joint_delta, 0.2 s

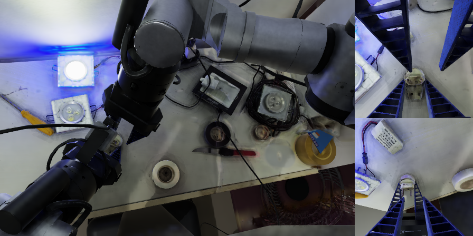R joints -62 -32 67 -90 -87 73 14, 231 18 66, -32 28 -90, -66 -75 0, 36. L joints 21 22 -36 -126 5 48 98, 224 44 14, 50 -44 -74, -67 -74 0, 36. Camera 135 6 623, 20 -20 -96, -17 -97 17

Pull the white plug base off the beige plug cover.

R493513500518498503496501 L500500500500500500500464
